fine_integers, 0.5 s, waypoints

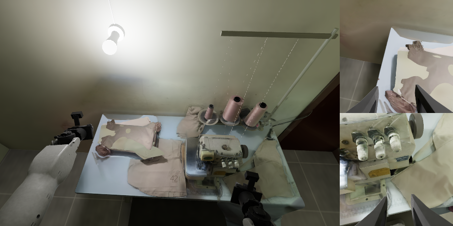R 342 -243 216, 68 -16 -71, -24 -97 -1, 29. L 617 489 229, 71 9 -70, 13 -99 0, 44. Base. Camera 162 62 982, 60 0 -80, 0 -100 0
34171,-24255,21573,28092,-3421,11541,2880,61686,48919,22853,-28486,-1908,-11937,4409,0,0,0

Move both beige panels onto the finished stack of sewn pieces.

done
